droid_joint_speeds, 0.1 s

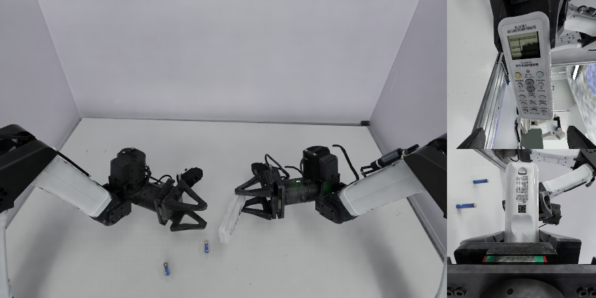R joints 34 109 46 48 -62 82, 265 -44 150, -12 99 -11, 8 13 99, 50. L joints -35 111 44 56 74 -72, 222 49 145, -34 -94 -7, -13 -3 99, 72. Camera -165 1 671, 76 0 -66, 1 -100 2

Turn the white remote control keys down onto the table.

[0.06, -0.14, 0.38, -1.47, 0.34, -0.40, 0.59, 0.07, -0.05, 0.42, -1.88, 0.07, 1.53, 0.24]
